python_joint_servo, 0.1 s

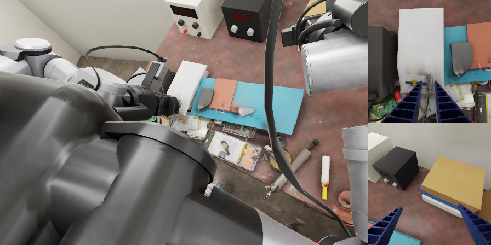R joints 0 -49 -13 -126 -51 60 -86, 448 -322 224, 79 21 -57, 27 -96 2, 103. L joints -56 33 -84 -128 18 97 -9, 277 35 63, 51 -6 -86, -11 -99 0, 24. Camera 16 -334 705, 28 43 -86, 32 -88 -34
right.servo_j([-0.001, -0.853, -0.229, -2.200, -0.894, 1.046, -1.499])
right.gripper.move(0.103)
left.servo_j([-0.977, 0.572, -1.469, -2.227, 0.312, 1.697, -0.164])
left.gripper.move(0.024)

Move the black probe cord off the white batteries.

left.servo_j([-1.011, 0.572, -1.515, -2.207, 0.313, 1.666, -0.206])
left.gripper.move(0.021)
